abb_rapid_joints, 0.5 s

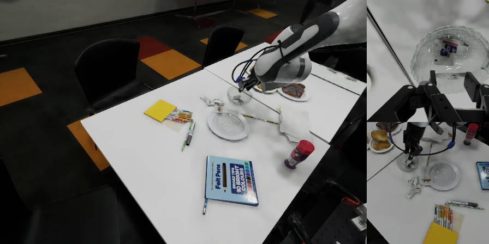R joints -14 39 -1 -111 11 173 -14, 683 -184 86, 37 -7 -93, 21 98 1, 43. Camera 256 525 603, 54 -45 -71, -57 -82 9
MoveAbsJ [-13.8,39.3,-0.5,-110.8,10.6,172.8,-13.6], vmax, fine, tool0;
g_MoveTo 43.2;

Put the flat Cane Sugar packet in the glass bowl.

MoveAbsJ [-15.0,43.5,0.9,-108.8,10.2,177.6,-15.1], vmax, fine, tool0;
g_MoveTo 4.4;
